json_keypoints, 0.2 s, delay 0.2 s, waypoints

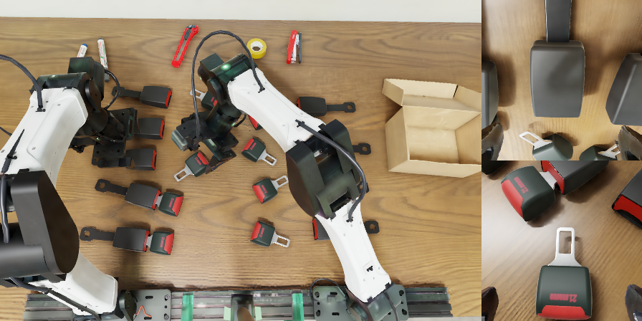R 323 99 67, -43 50 -75, 78 62 -3, 84. L 336 244 82, 1 -21 -98, 100 -3 1, 80. Camera 60 28 788, 33 -4 -94, -2 -100 3
{"right": {"points": [375.0, 38.8, 156.9, 282.7, 66.7, 68.6, 363.8, 131.6, 65.4]}, "left": {"points": [335.0, 269.5, 199.7, 385.5, 242.9, 82.9, 285.8, 245.5, 81.8]}}

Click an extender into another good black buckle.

{"right": {"points": [374.3, 37.7, 115.9, 283.3, 65.8, 26.1, 364.5, 131.1, 24.7]}, "left": {"points": [330.1, 270.6, 144.7, 378.3, 243.8, 27.0, 278.4, 248.2, 27.5]}}
